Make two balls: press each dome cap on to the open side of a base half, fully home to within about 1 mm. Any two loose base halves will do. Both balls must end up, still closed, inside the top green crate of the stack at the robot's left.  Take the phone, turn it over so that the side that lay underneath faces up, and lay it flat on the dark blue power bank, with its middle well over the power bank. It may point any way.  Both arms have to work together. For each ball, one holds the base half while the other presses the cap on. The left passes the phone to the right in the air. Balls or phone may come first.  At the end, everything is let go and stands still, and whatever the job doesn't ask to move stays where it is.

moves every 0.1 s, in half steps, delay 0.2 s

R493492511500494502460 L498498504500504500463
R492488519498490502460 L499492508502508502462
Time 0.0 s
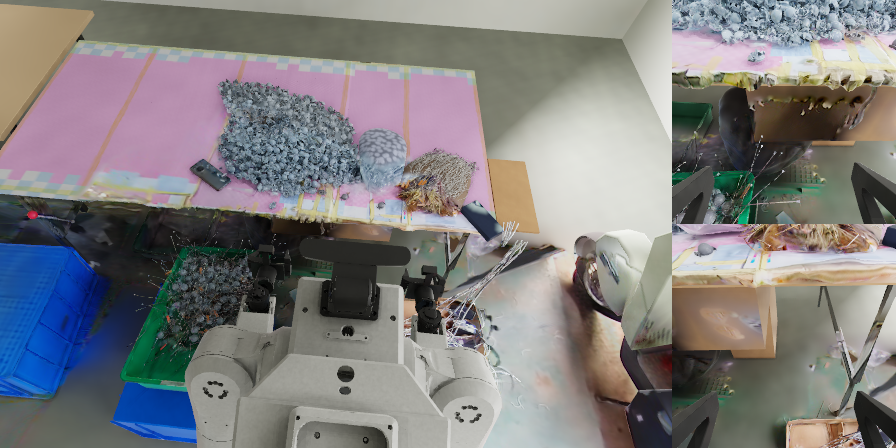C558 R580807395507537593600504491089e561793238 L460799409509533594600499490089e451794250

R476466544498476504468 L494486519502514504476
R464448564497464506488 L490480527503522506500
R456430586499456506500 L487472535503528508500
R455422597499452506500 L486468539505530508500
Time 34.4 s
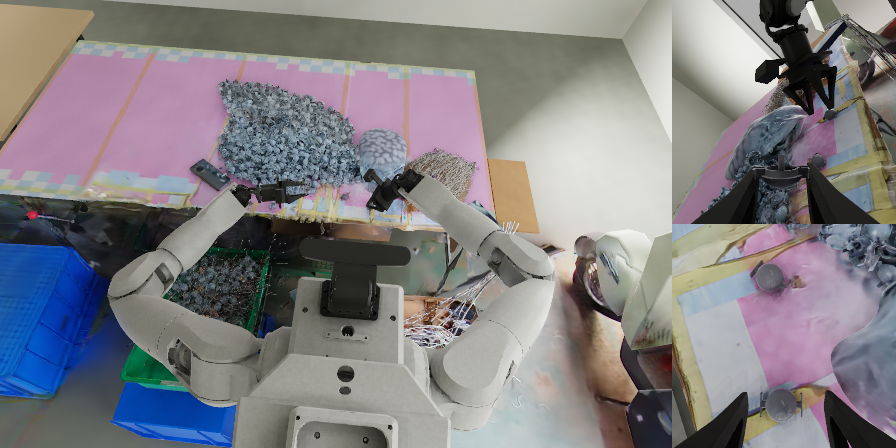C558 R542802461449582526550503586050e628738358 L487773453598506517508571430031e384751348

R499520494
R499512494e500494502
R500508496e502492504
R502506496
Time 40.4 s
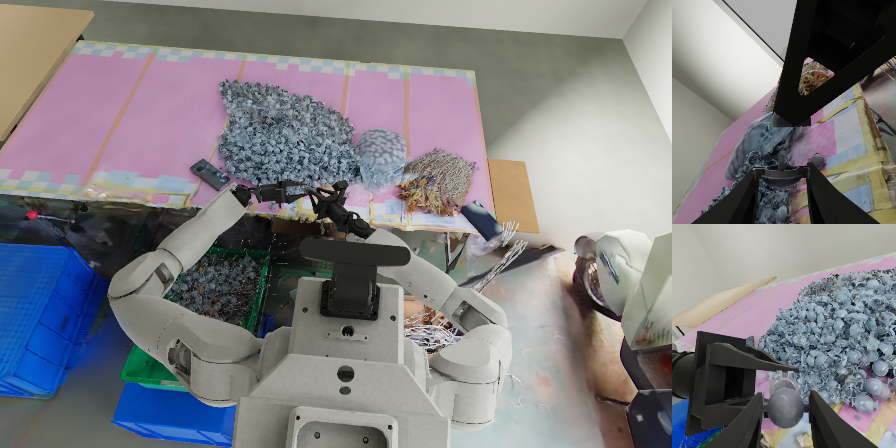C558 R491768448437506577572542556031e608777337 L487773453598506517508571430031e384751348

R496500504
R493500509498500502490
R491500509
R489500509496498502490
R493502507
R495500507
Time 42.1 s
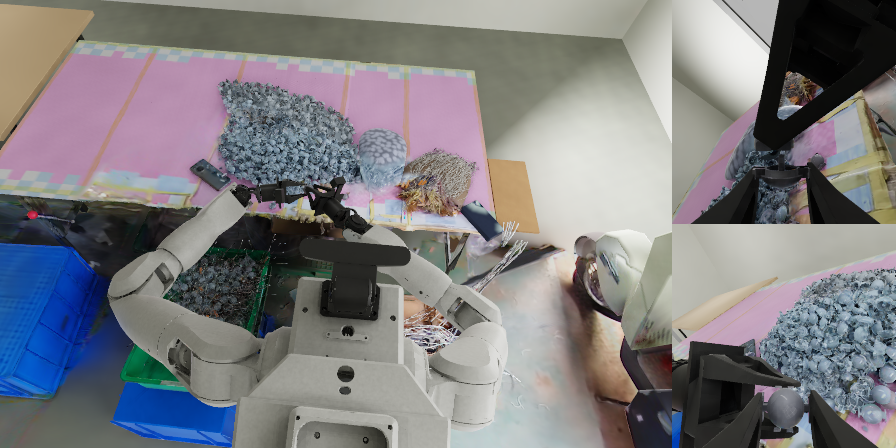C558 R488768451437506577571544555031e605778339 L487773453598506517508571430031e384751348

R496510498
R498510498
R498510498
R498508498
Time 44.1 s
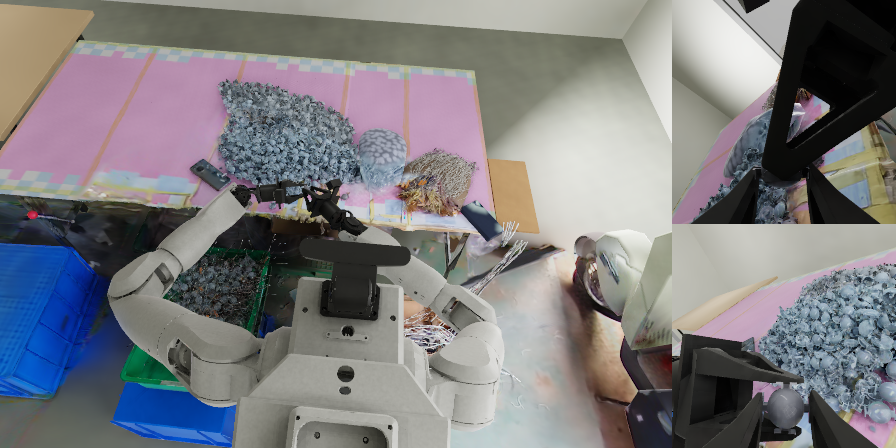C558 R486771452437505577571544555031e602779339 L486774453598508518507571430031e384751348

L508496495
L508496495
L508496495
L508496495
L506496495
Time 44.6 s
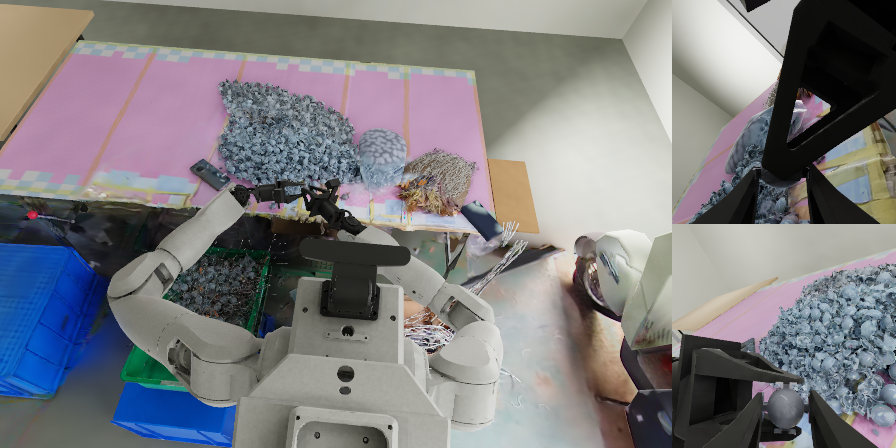C558 R485772453437505577571544555031e601779340 L486774453598508519508571430031e384751348

R498504500 L506498495
R498504500 L506498495
R498504498 L506498495
R498504498 L506498495
R498504500 L506498495
R498504500 L506498495
R498504498 L506498495
R498504500 L506498495
R498504500 L506498495
R498504500498500500525 L506498495
R498504500498500500525 L506498495
R498504500498500500522 L504498496
L491506511
L485506511
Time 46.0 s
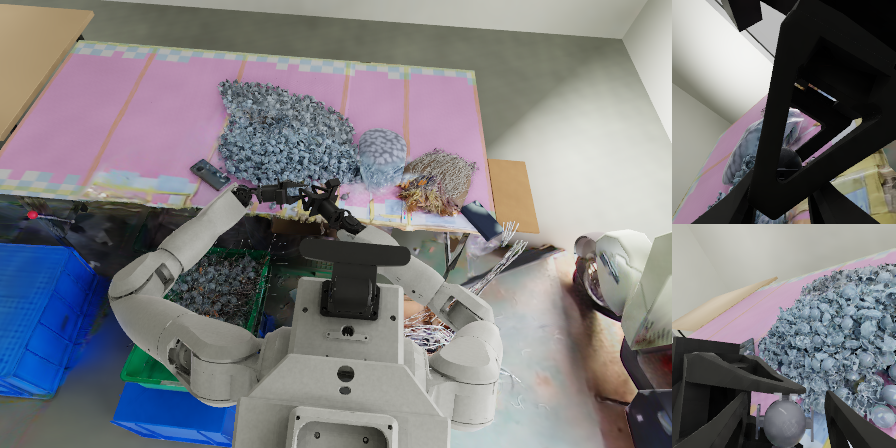C558 R485772453437505577571544555054e601779340 L489773451599507515506571430031e384751348

L485506511
L489506509
L493504507
L496504502
R504494500 L496504502
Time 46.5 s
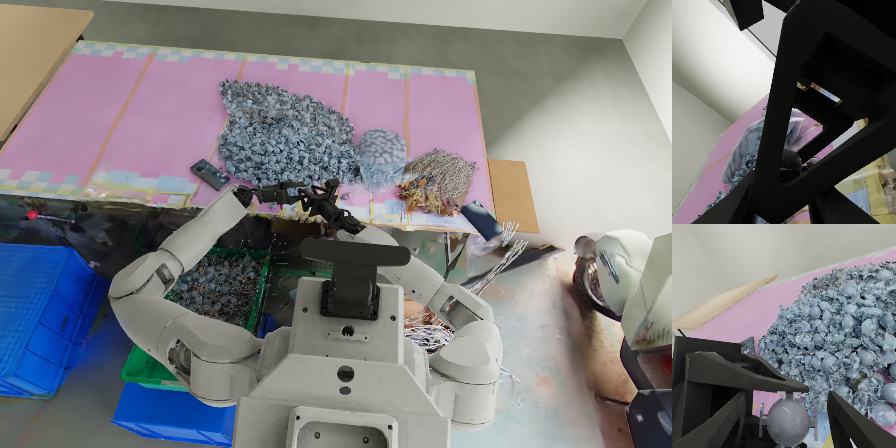C558 R484772453437505577571544555054e601779340 L488774452598506516507571430031e384751348

R508492497 L494506503
R513488493 L488510505
R517482488 L485512507
R527486491500500498500 L474516496498502502490
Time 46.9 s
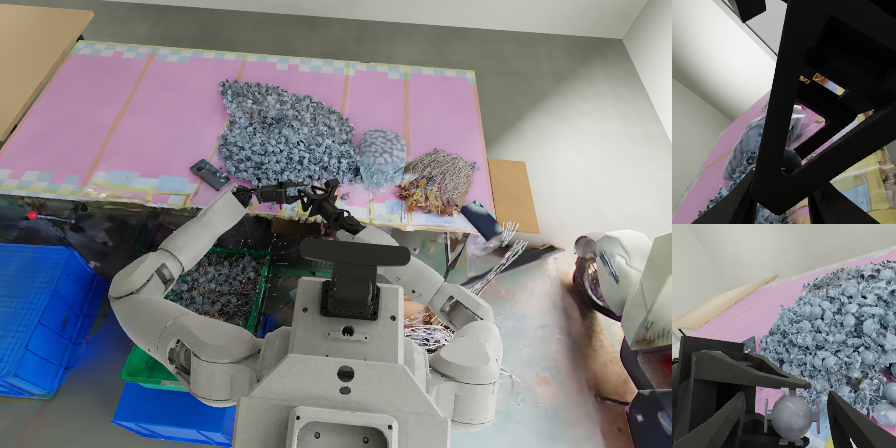C558 R484771453436505577571544555054e601779340 L487774453598506517508571430031e384751348

R530492495498500496500 L464518481e486506477
R530500503495500490500 L447518451497502506490e461494451
R527504510493500489500 L431524424495502509490
R528506516491500485500 L421532401491506513490
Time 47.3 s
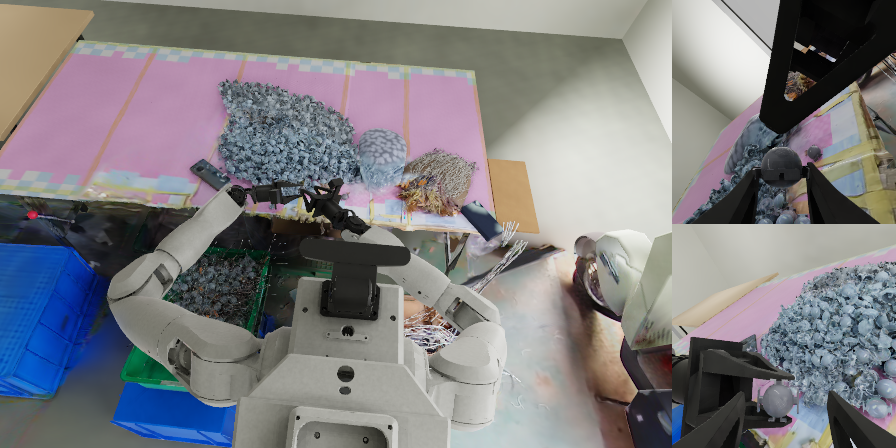C558 R488771450436509576571544555054e605777339 L481774451598506517508571430031e381750344

R526504518491500485500 L412522398493506515490
R526504520491500485500 L410516396493504515490
R526508520491500485500 L412516392493502515490e430428410
R528508522490498483500 L409516388491500515490e433416408
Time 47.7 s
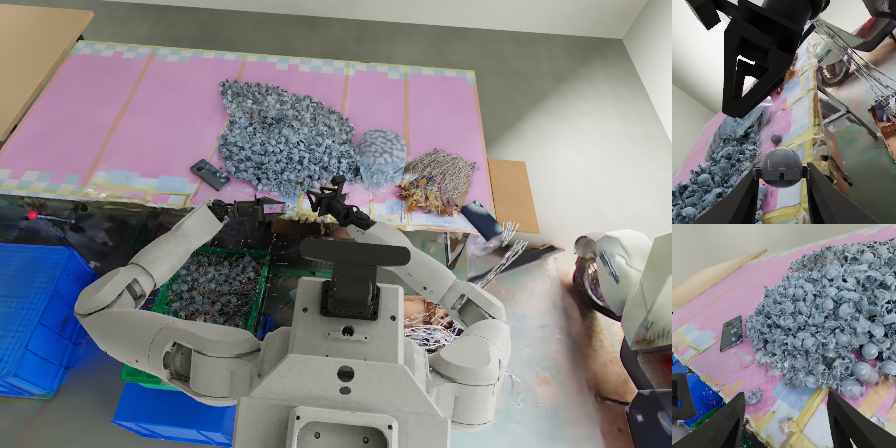C558 R492773452437521574575541552054e608774341 L468779435598514514500568427031e370743332

R530510523490500483500 L404524376490498517490e433394406
R530510523490500483500e503488514 L401528362490498519490e435368408
R526510522491500485500e499490512 L391526361490496521490e442346415
R526512520491500485500 L387518358488496523490e451324420
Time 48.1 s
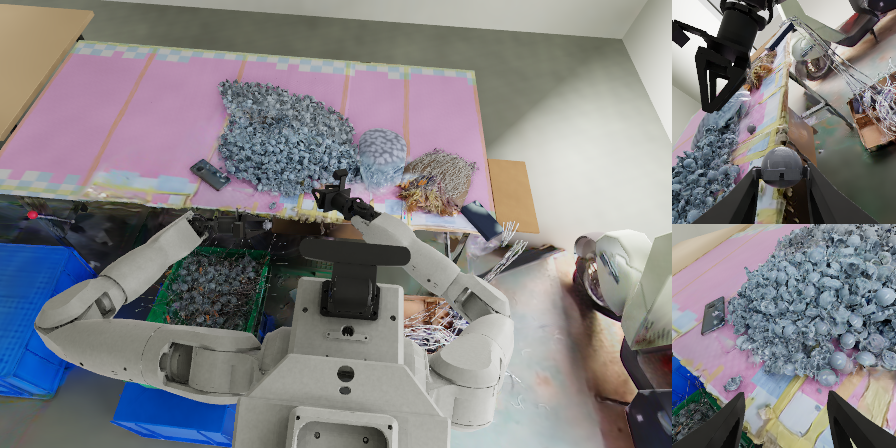C558 R497776456439534571579536551054e610771344 L455781419597521514497565424031e360730319

R526512520490500483500 L382518350486494525490e461308427
R526508520490500483500 L373514343486492527490e474292430
R526508524490502483500 L367512337485488530490e486280433
R526508524491502485500 L359522320479488534490e498274438
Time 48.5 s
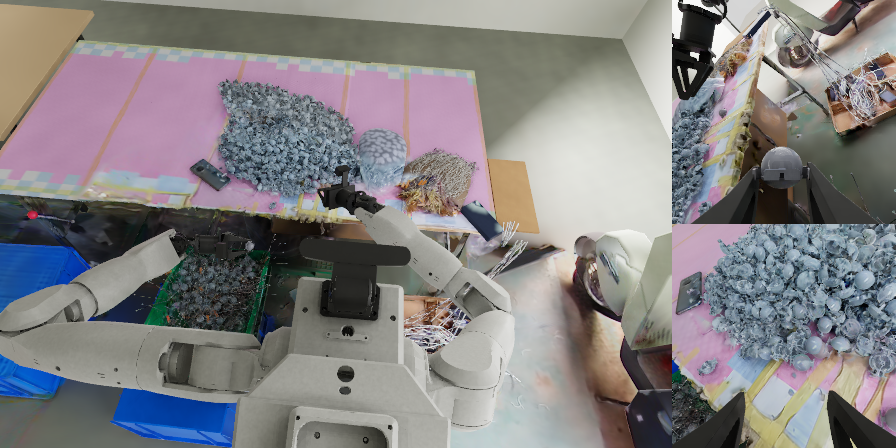C558 R501780458443546568582530548054e610768347 L442784403594530515494561421031e353711310

R524510520491500485500 L356522310477486536490e511274441
R522510520490500483500 L354524309475484538490e521282444
R522510520492500483500 L352524307474480541490e531294447
R522508522493500485500 L358542308472478545490e532322457
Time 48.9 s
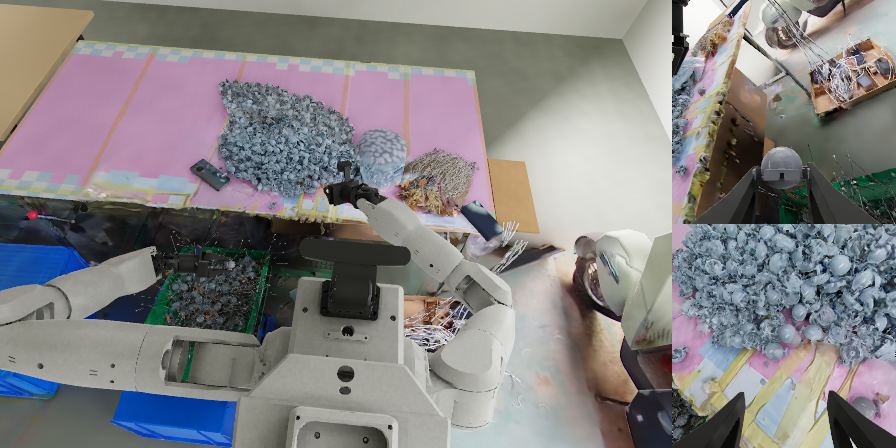C558 R507783462449558564586524546054e610765351 L428787387590541518492556417031e352690302

R524508522490502483500e505462532 L368560313470476547490e533354467
R526510524490502483500e507456535 L387584324468476547490e524398482
R526500526492500483500 L414598345470480543490e514448497
R531498529495502484500 L447594386475486532490
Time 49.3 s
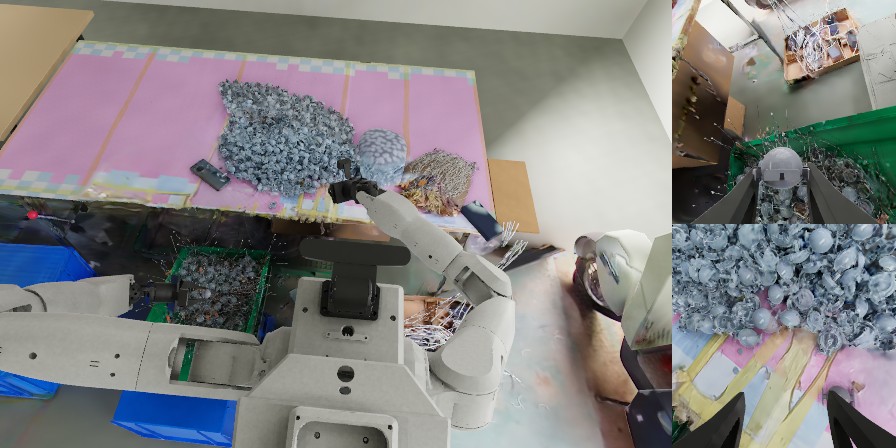C558 R510788464457569558588517545054e609760355 L410795363577560522492543410031e354671297

R528506526492504483500 L477586426480488524490
R522514520491502485500e503450534 L482594431478486526490
R513516515491500487500e505440538 L479602426474484528490
R518510520497500488500e507446532 L491612443474484528490
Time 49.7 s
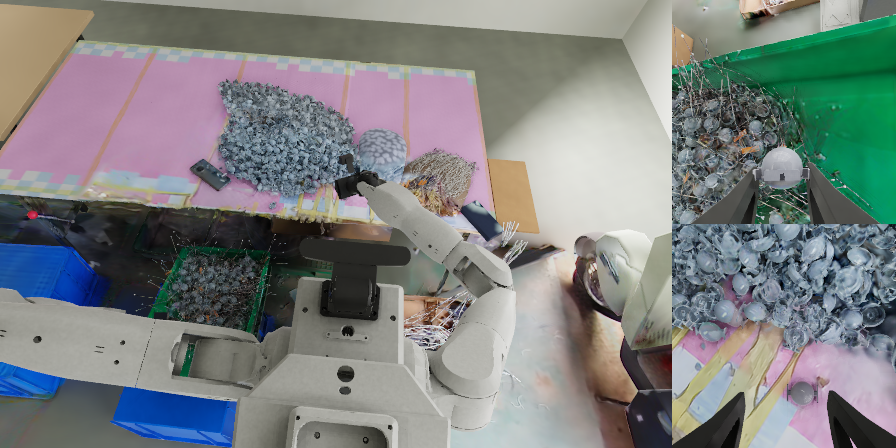C558 R516792468468579553590508543054e609753361 L396816340554583517496523403031e354669298

R523502530501502492500 L498618460474484528490
R514510521 L506616475476486526490
R507524507 L511608485480488520490
R500526498e507476511 L511586491487494511490
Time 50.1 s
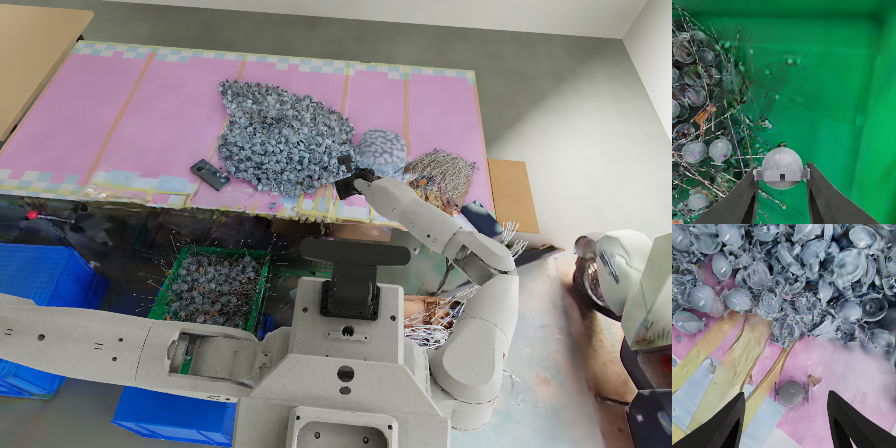C558 R519794472472581551590504543054e609746366 L393838331532594507504506400031e352684300

R498518498e507468513 L509568493493496507490
R503496508 L508542495
R506474524506504501500 L502524498
R507486513 L500510498
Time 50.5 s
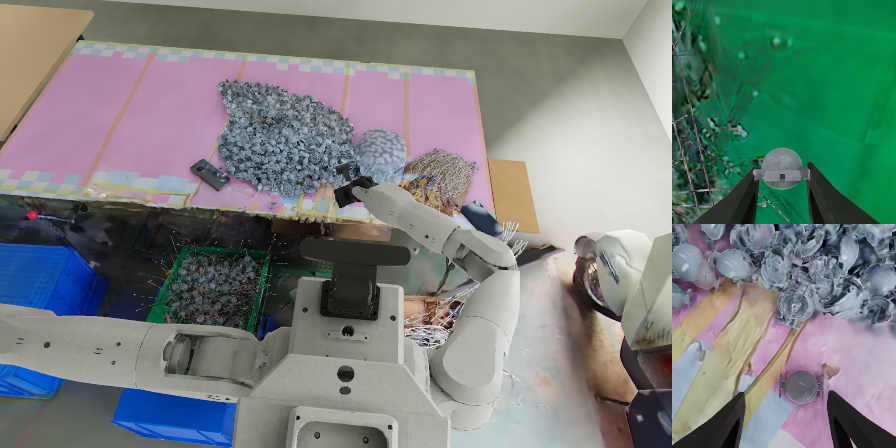C558 R517802468472583548590505544054e609745367 L395852330527596502508500400031e351698300

R503496506e505484506
R502500502e505484506
R504496504
R505488510
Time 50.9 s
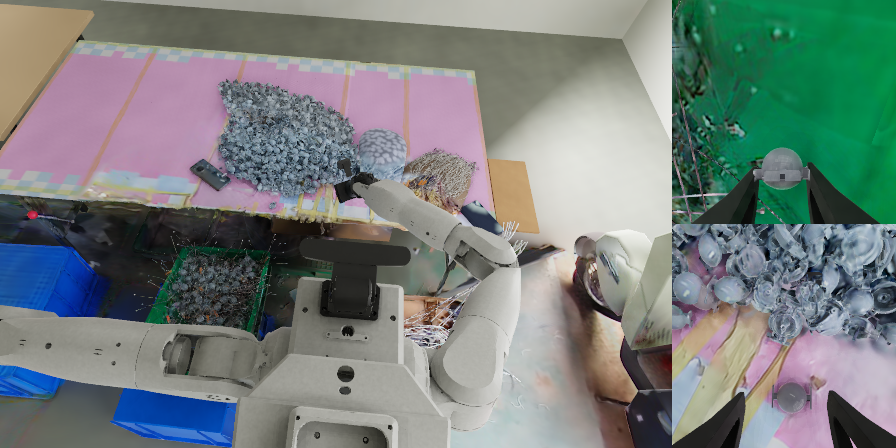C558 R518800470472582550590504543054e610743368 L394853330526597502509500400031e351700300

R504498504
hold
R500504498
hold
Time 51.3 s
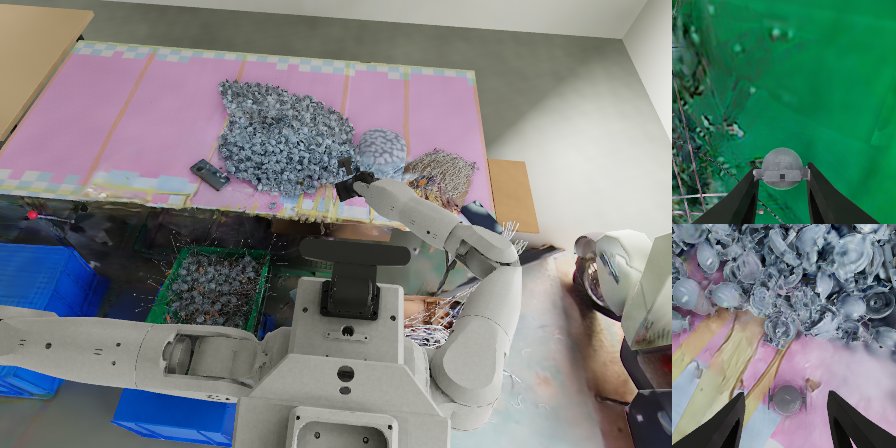C558 R518798471472582551590504543054e610742368 L394853330526597502509500400031e351700300

hold
hold
hold
hold
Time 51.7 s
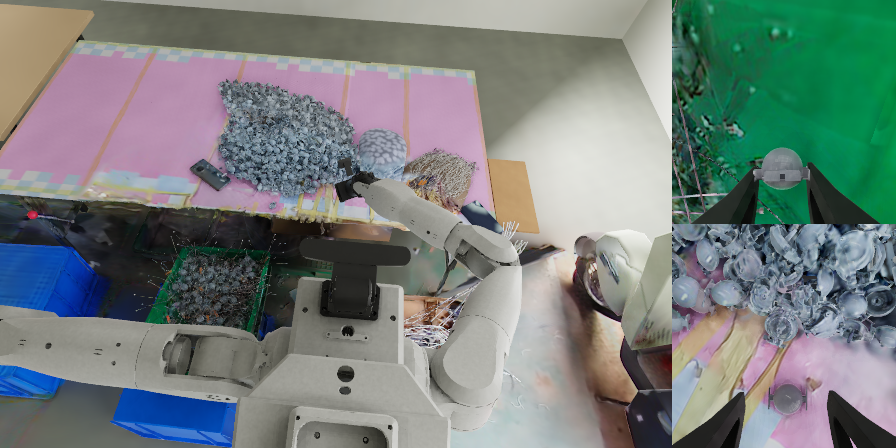C558 R518799471472582551590504543054e610741368 L394853330526597502509500400031e351700300

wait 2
L500504500
L500510502
L502522500
L502530500
L504530500
L504526500
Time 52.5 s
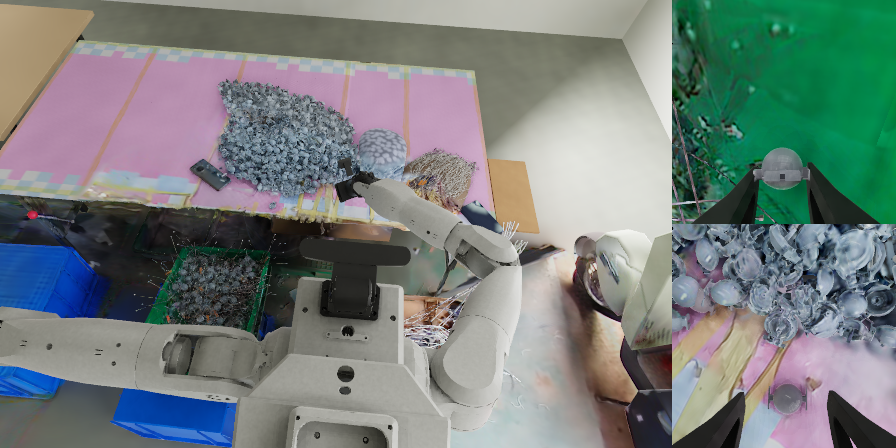C558 R518799471472582551590504543054e610741368 L394856330526597502508500400031e351702300

L502516500
L500510498
L500504498500500500526
L498502498500500500526
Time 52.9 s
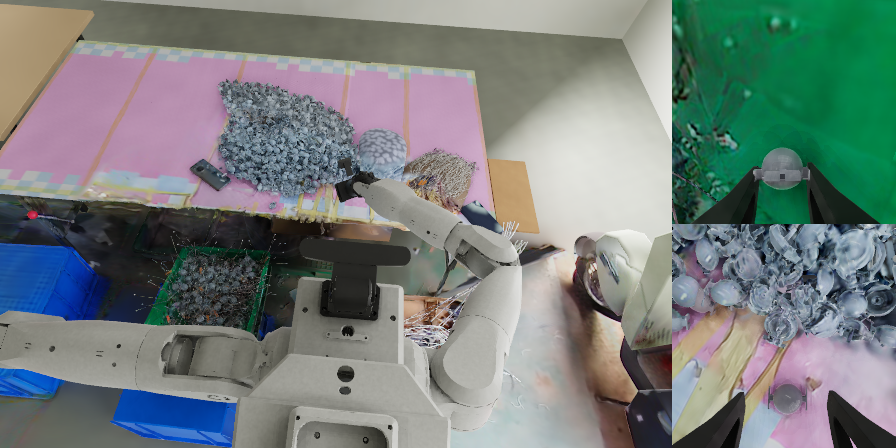C558 R518799471472582551590504543054e610741368 L394860330526597502509500400031e351707300

L500502498500500500523
L500500498500500500506
hold
hold
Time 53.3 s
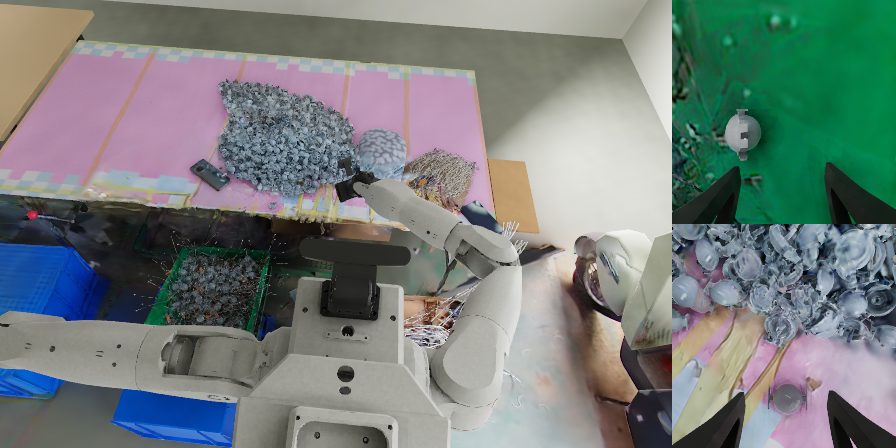C558 R518799471472582551590504543054e610741368 L394861330526597502508500400054e351707300

hold
hold
hold
L500494500
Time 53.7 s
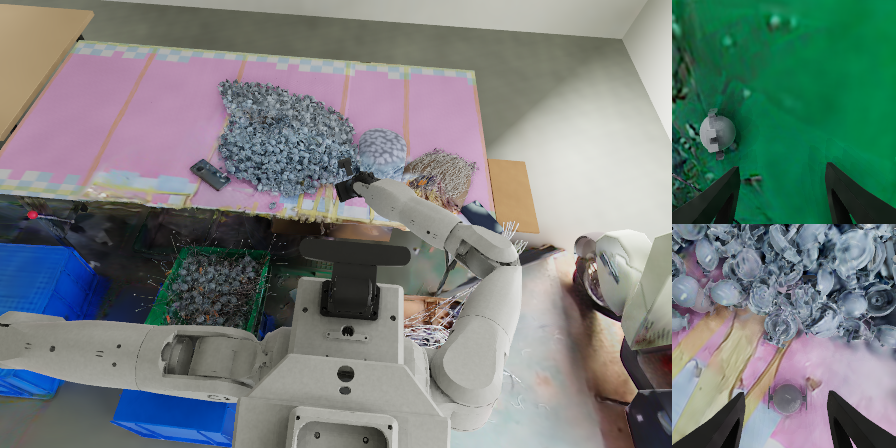C558 R518799471472582551590504543054e610741368 L394861330526597502508500400055e351707300

L500488500
L500468500
L498450502
L495418507500500502490
L495432507500500502490
L493420509500500502494
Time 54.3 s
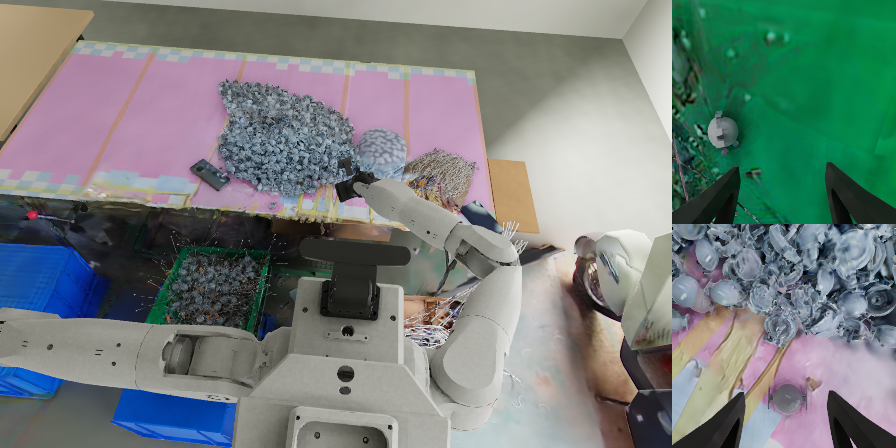C558 R518799471472582551590504543054e610741368 L395852329526596501508499400051e351699300

L493442511
L503420510
L495428514500500502500
L501410514
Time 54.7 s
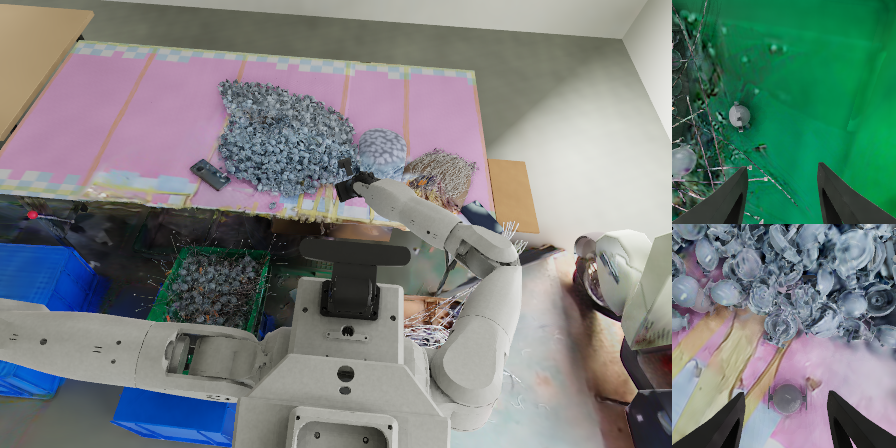C558 R518799471472582551590504543054e610741368 L395841330526597501507499400045e351687300

L497422514502500504500
L503402538e523406508
L508380564500502504500e531396507
L513368593
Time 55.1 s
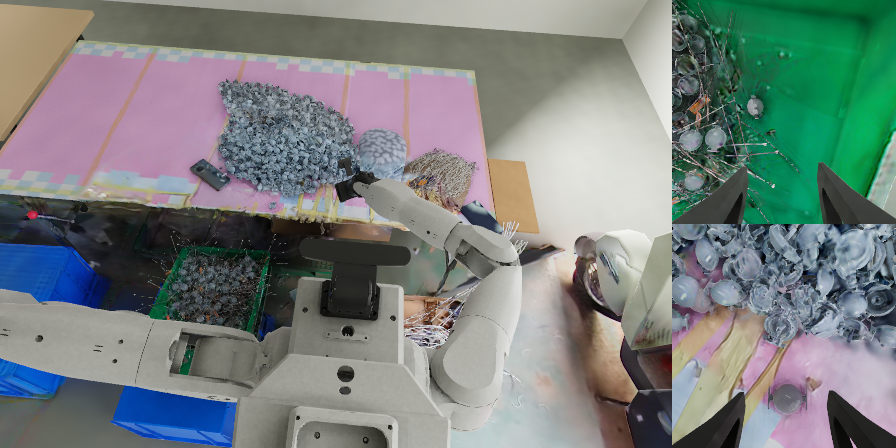C558 R518799471472582551590504543054e610741368 L395825332524597501507499400045e354672300

L509374598
L515386621502500504500
L517398623502502504500
L526428626502502504500
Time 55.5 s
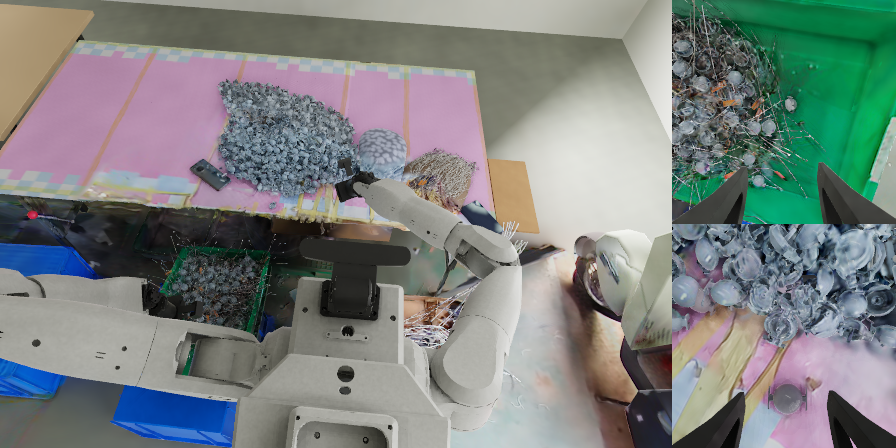C558 R518799471472582551590504543054e610741368 L398799354522598500505499400045e359657300

L525454636
L530480632
L526498582
L522508566496500498500
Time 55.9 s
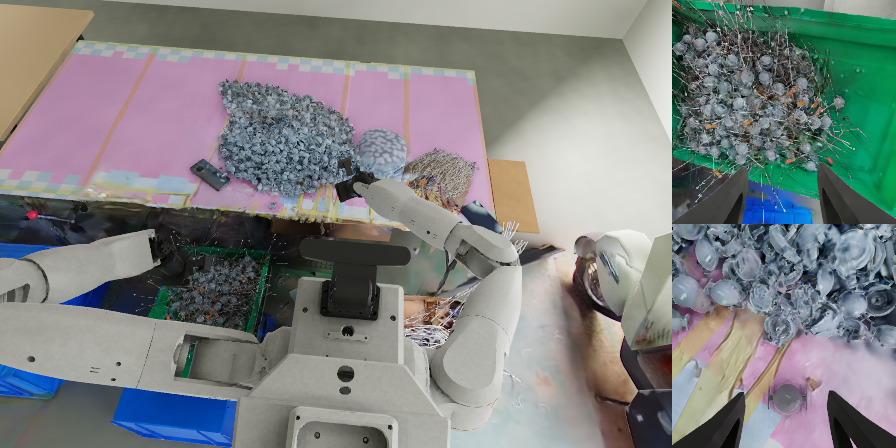C558 R518799471472582551590504543054e610741368 L403785382519598502504501400045e357662304

L517504557
L521498578502500500500
L518504569e490594527
L522510548498502498500e492602519
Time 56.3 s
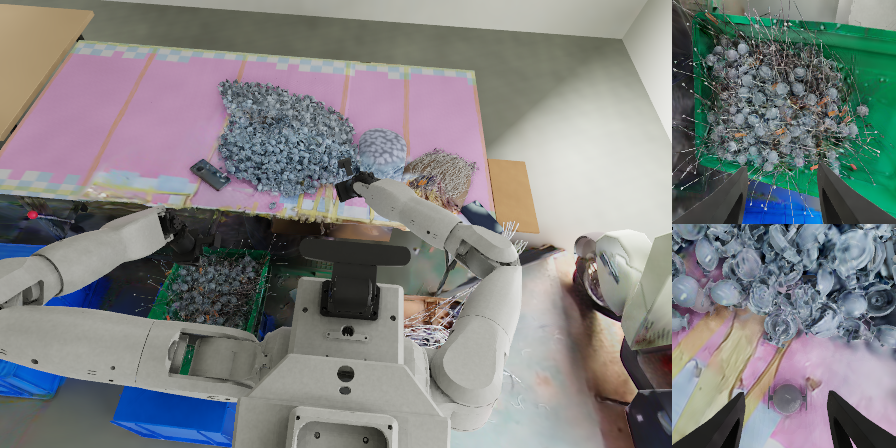C558 R518799471472582551590504543054e610741368 L407784395519598501503500400045e354679309

L519514530
L517512531
L513508531500498498500
L504508526500494498500
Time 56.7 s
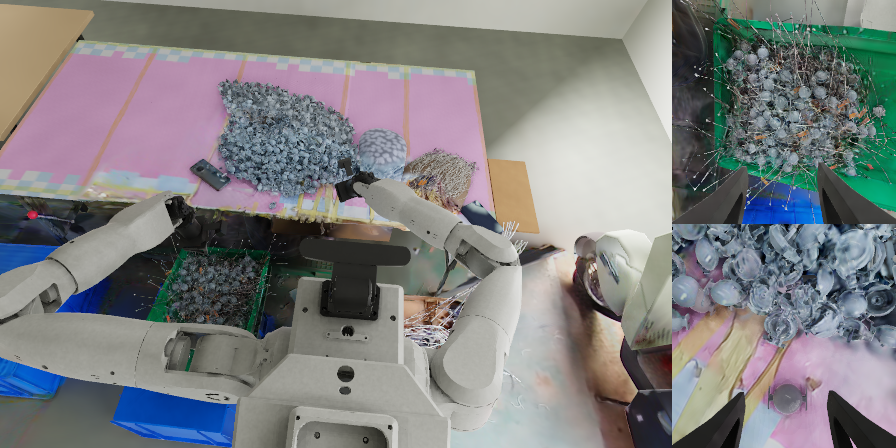C558 R518799471472582551590504543054e610741368 L409784403518598500502500400045e353694312

L505504532
L521494570500498498500
L536482625
L556480672e604680645
